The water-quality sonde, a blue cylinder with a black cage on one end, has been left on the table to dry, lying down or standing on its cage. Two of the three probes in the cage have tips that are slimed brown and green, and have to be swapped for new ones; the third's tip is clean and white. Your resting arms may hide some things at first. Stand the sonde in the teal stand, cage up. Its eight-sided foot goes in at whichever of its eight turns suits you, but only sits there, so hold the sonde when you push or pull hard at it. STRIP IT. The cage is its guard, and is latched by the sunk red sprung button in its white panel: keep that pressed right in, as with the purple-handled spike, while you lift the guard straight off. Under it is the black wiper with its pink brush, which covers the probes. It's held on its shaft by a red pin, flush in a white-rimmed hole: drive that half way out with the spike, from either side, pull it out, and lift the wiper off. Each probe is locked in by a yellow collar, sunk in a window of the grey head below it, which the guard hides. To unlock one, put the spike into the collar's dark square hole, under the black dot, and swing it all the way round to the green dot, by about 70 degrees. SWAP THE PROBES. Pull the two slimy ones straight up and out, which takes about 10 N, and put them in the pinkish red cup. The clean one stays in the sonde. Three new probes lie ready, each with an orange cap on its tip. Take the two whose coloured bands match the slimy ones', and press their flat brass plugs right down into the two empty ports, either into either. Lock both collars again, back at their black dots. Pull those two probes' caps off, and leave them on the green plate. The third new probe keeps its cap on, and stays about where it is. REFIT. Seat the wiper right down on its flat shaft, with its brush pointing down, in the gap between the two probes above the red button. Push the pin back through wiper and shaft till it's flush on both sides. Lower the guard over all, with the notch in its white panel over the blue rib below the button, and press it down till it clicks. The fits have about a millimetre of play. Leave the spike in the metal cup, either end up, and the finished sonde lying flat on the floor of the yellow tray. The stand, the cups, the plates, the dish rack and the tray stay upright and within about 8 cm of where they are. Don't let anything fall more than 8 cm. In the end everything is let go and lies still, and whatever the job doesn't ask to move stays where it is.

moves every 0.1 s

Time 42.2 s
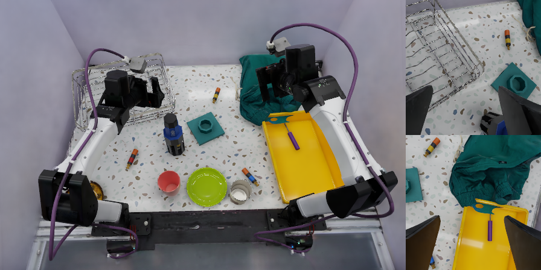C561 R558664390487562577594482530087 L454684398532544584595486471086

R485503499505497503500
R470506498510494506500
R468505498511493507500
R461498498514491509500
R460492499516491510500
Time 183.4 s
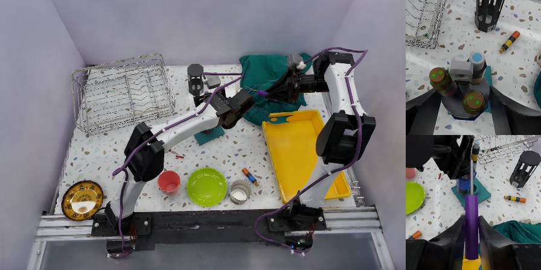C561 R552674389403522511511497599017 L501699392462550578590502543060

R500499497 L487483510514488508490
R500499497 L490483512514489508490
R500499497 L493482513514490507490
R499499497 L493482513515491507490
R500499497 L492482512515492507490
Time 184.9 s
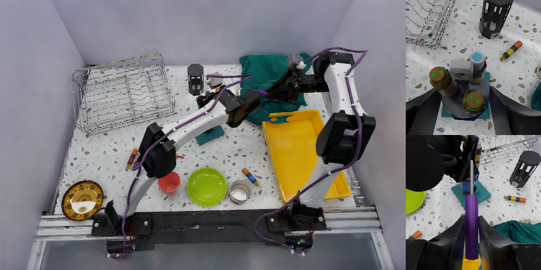C561 R552674389403522511511497599017 L502699394453545576585500552060

R500499497 L490483508509498506490
R500499497 L491483506507499505490
R500499497 L492484504506499504490
R500499497 L493486502505499504490
R500499497 L494488501503500503490
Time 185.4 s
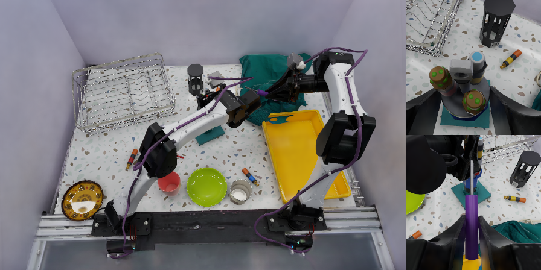C561 R552674389403522511511497599017 L501697396451539578584500554060

R500499497 L495491500
R500499497 L497493499
R500499497 L498495498
R500499497 L499495498
R500499497 L499495498
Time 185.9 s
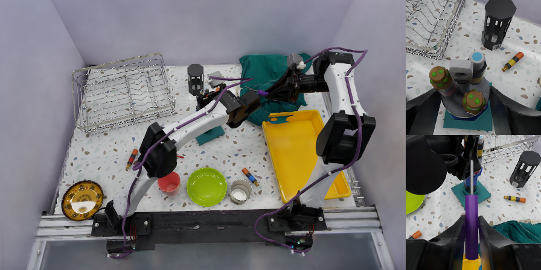C561 R552674389403522511511497599017 L501696396450537578585502553060

R500499497 L499494499
R500499497 L500495499
R500499497
R500499497
R500499497 L501503500
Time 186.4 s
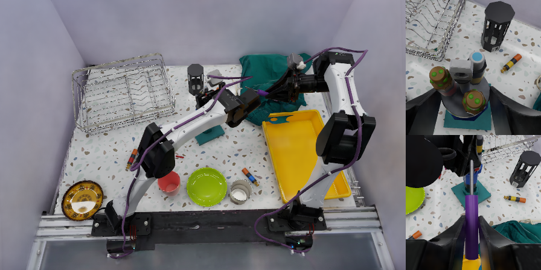C561 R552674389403522511511497599017 L500694395450537579585501553060

R500499497 L501504500
R499499497 L502506501
R499499497 L503509502500500499490
R500499497 L504512502
R500500497 L504515502
R500500497 L503515502
R500500497 L503515502
R500500497 L503512502
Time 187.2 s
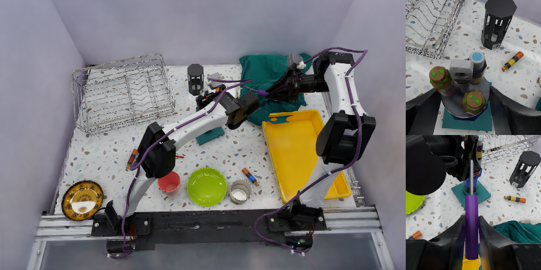C561 R552674389403522511511497599017 L500697395450537578585501553060

R500500497 L502510501
R500500497 L501510500500500500490
R499500497 L500510500
R500500497 L501505500
R500499497 L500504500
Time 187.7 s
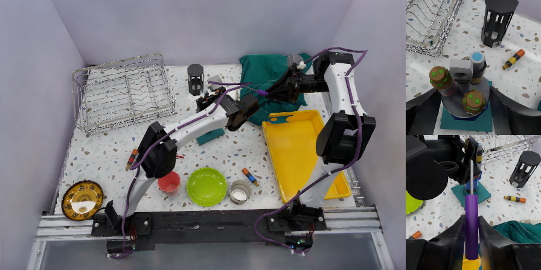C561 R552674389403522511511497599017 L501700396450537578585501553060

R500500497 L500502500
R500500497 L500502500
R500499497
R500500497 L500502500
R500500497 L500502500
R500500497
R500500497
R500500497
R500500497
R500499497
R500499497
R500499497
R500499497
R500499497
R500499497
R500499497
R500499497
R500499497
R500499497
R500499497
R500499497
R500499497
R500499497
R500499497 L501505500502500499490
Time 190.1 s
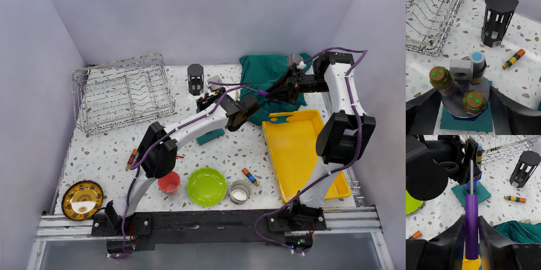C561 R552674389403522511511497599017 L501701396450537578585501553060

R500499497 L503509501504499498490
R500499497 L502508501504499498490
R500499497 L501503501504499498490
R500499497 L500503501504499499490
R500499497 L500503500503499500490
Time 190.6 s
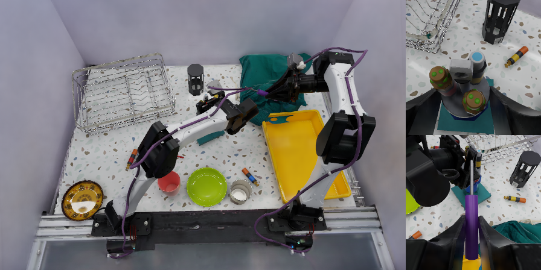C561 R552674389403522511511497599017 L500706395450537578584500554060

R500499497 L499502499503499500490
R500499497 L499502499
R500500497 L499502499
R500500497 L498502500
R500500497
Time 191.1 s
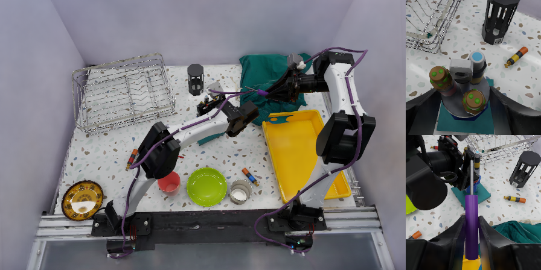C561 R552674389403522511511497599017 L501706395450534579584500554060

R500500497 L500502499
R500500497
R500500497
R500500497
R500500497
R500500497
R500500497
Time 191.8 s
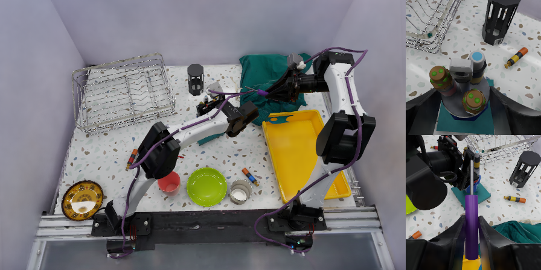C561 R552674389403522511511497599017 L501706395449534579584499554060

R500500497
R500500497
R500500497
R500500497
R500500497
R500500497
R500500497
R500500497
R500500497
R500500497
R500500497
R500500497
R500499497
R500500497
R500500497
R500500497 L500501500499501500527
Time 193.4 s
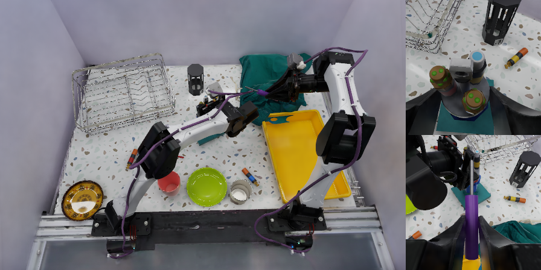C561 R552674389403522511511497599017 L500706395449534579584499554060

R500500497 L500501500499501500527
R500499497 L500501500499501501526
R500499497
R500499497
R500499497
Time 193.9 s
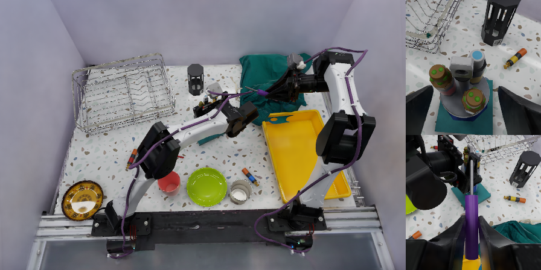C561 R552674389403522511511497599017 L501706395450533580584498554086

R500499497
R500499497 L503497485498499502500
R500499497 L506494471497498502500
R500499497 L506492466497497502500
R500499497 L515497460494503501500
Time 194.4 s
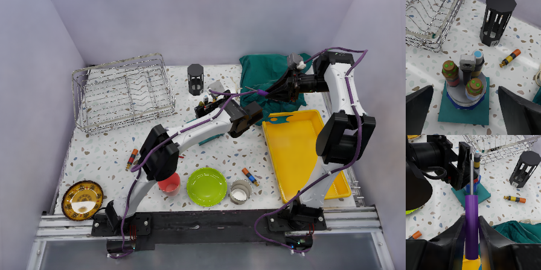C561 R552674389403522511511497599017 L503699390450534580584495554086

R500499497 L516505460490507501500
R500499497 L512509470490507501500
R504508486494503494490 L504499474489510498500
R508517476490506488490 L496487476488514497500
R511524466487509482490 L490478473488519496500
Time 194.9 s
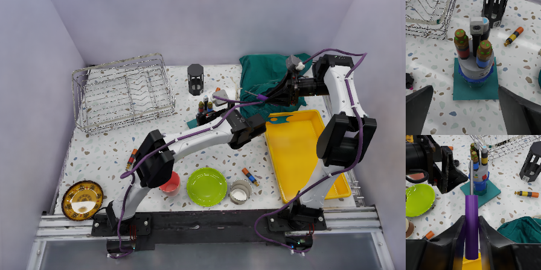C561 R551676383404525509513511599017 L504698379458540581590503544086

R514525468493510476490 L493469472489522493500
R515520489503508479490 L501481479491518494500
R512523503507510479490 L504488479492520496500
R508527513508513479490 L502495478492522500500
R506526518510512481490 L501505479492519502500
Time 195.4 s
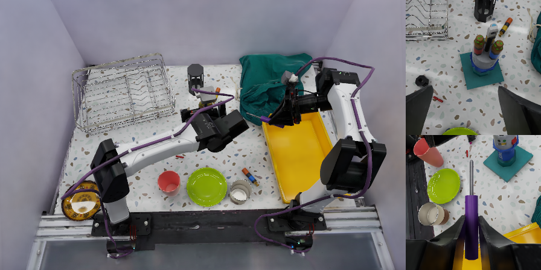C561 R553681366411544510525531592017 L497686370478547585597501525086

R495519523513515481490 L500492478494520499500
R486515530515519482490 L501484478496522497500
R475519531515522483490 L497488475497524499500
R469514536516525484490 L498486475498525499500
R473507545519524487490 L504489481499521499500
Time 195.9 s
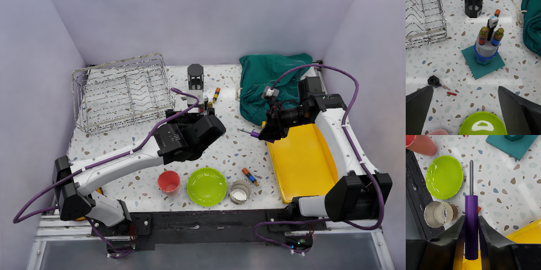C561 R544690357423562514542532585017 L490677361498548588600500503086

R469505547519524489490 L507492483500520500500
R466503547520524491490 L508496483501520501500
R464502546521523492490 L506498482501521501500
R459499544522523494490 L504492481503521500500
R456495545523523496490 L504487481504521498500
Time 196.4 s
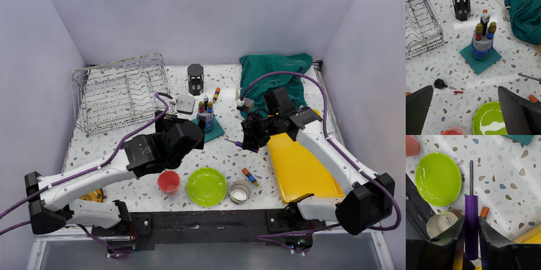C561 R534698353438576519557527577017 L486673355512544589599501486086

R457492546524521499490 L507489482504520499500
R458492549525522502490 L506491482505520499500
R459492551527523504490 L505492482505519499500
R465487552531526508490 L508498486503514499500
R470482553534527511490 L512500492500509498500
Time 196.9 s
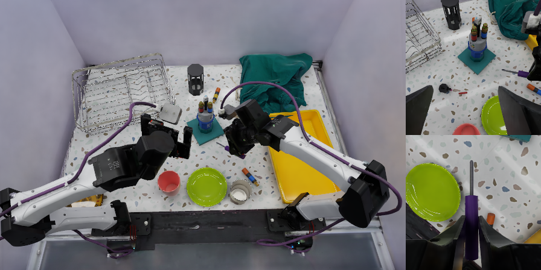C561 R524706352456584532572513568017 L480665348529535589595501468086

R477479554536529513490 L518505497498506498500
R480473555537530515490 L520509499497505500500
R479468553538529517490 L520510499497505500500
R477465552538528518490 L519509499497505500500
R474467550535524518490 L519509498497505499500
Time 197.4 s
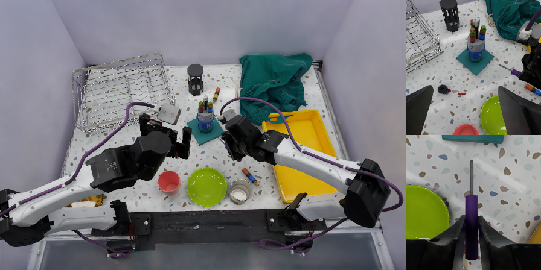C561 R525712355469579552585499552017 L480665348530534589595501468086

R472468548533520519490 L517508498497505499500
R473467545529516519490 L512505498498504499500
R474471542525512518490 L506502499
R474471540522509517490 L502497499
R474472539521507517490 L499497500
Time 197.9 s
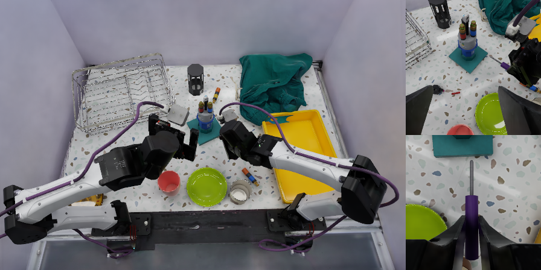C561 R523713359475573563590494543017 L485668347534537586593500463086

R475474538520506516490 L498498500
R475473539520505516490 L498498500
R475474539520505516490 L498498500
R475472537520505516490 L498498500
R476469536520505516490 L498499500
